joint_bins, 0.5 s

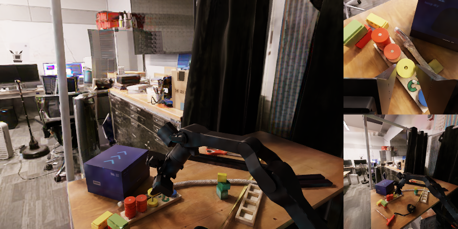R joints 1 136 130 -57 -23 -37, 562 78 70, 42 40 -82, 69 -72 0, 33. Camera 51 462 506, 71 -65 -27, -68 -73 -2

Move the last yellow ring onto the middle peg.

129 128 123 133 128 127 81
